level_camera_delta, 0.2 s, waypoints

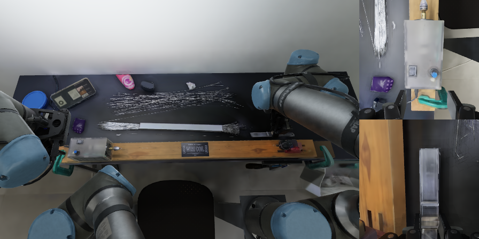R 379 748 243, 1 89 -45, -2 45 89, 24. L -347 586 155, -1 100 1, 2 1 -100, 54. Camera 775, 1 93 37, 100 -1 0

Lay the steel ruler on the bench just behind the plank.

R500502500500500500476 L500500500500500500499
